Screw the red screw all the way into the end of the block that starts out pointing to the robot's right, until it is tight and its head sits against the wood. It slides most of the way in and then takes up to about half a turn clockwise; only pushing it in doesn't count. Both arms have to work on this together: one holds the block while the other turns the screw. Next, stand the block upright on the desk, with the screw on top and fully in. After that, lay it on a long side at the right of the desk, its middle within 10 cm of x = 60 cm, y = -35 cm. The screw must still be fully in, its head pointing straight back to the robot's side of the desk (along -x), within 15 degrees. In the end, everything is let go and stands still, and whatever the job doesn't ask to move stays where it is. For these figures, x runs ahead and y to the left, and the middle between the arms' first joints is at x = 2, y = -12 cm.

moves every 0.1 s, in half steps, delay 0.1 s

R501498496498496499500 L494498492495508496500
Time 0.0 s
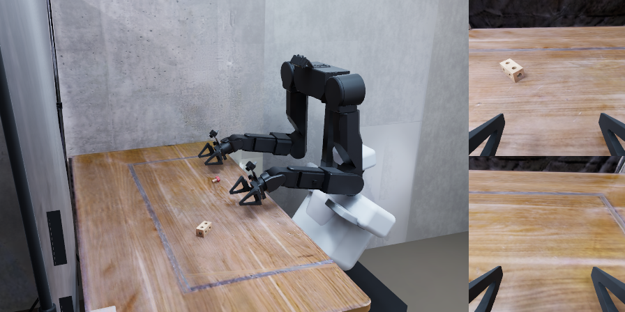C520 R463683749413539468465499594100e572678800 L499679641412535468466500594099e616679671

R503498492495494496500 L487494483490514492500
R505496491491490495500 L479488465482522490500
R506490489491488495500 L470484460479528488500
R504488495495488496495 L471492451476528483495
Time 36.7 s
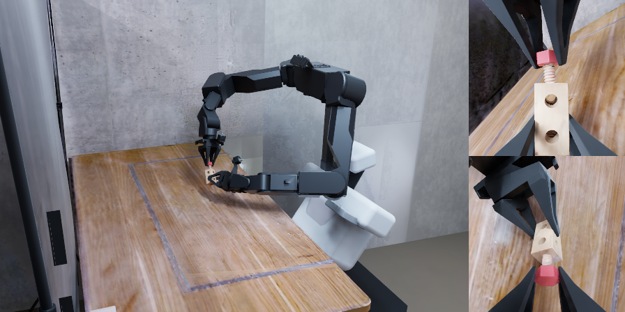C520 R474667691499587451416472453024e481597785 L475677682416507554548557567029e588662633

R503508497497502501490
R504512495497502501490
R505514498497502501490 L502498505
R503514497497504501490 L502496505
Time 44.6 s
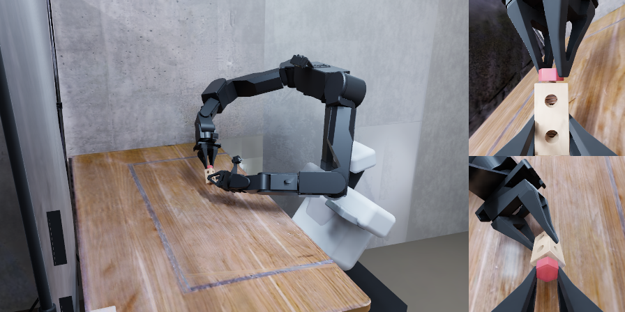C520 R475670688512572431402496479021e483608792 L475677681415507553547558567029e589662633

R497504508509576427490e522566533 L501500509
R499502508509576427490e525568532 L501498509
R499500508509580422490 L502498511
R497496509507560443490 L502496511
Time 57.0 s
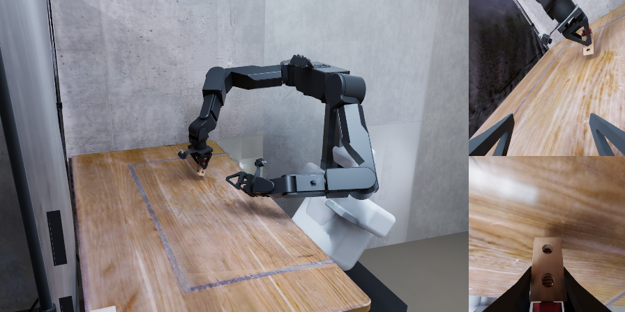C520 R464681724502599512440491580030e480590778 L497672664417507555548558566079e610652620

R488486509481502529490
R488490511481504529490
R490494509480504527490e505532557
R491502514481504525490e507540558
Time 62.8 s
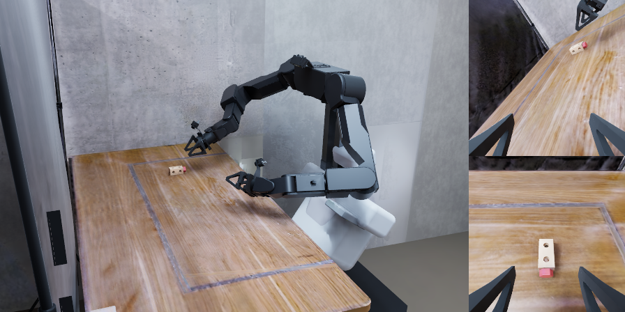C520 R446672745418550472468500595070e497619823 L497672664417507555548558566079e610652620

hold
hold
hold
hold
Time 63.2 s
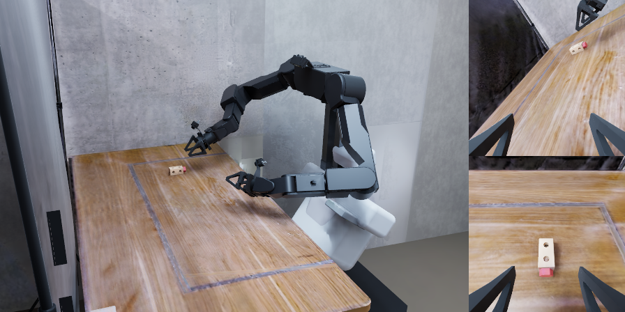C520 R447673745418550472468500595070e497619823 L497672664417507555548558566079e610652620

hold
hold
hold
hold
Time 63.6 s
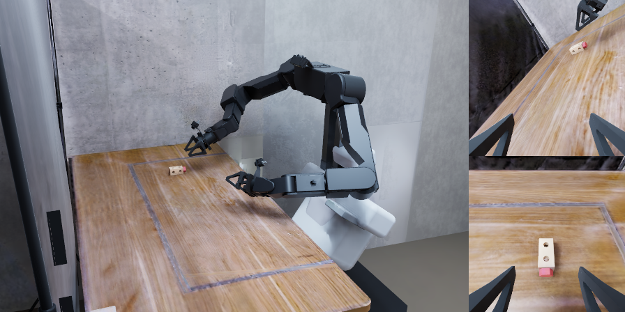C520 R447673745418550472468500595070e497619823 L497672664417507555548558566079e610652620

done
